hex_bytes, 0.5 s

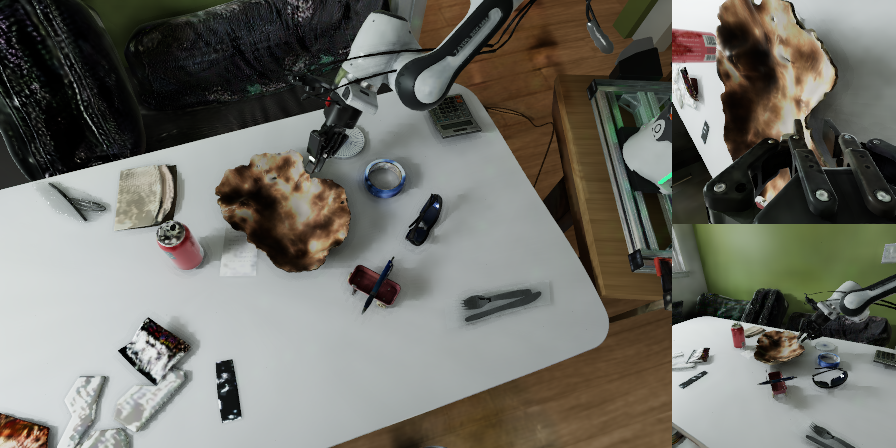R -52 815 565, -47 72 -51, 46 69 56, 27. Camera 881, 0 89 46, 100 0 0

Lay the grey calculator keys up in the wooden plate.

7E98048C780980D805B37
